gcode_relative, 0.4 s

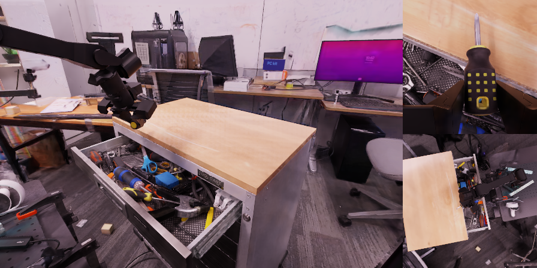R 427 149 52, 41 24 -88, 51 -86 0, 25. Camera 198 -474 292, 58 70 -41, 77 -64 -1

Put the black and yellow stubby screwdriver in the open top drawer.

G91 G1 X-65.1 Y57.2 Z-3.5 A-1.6 B2.3 C-16.7 S17.5
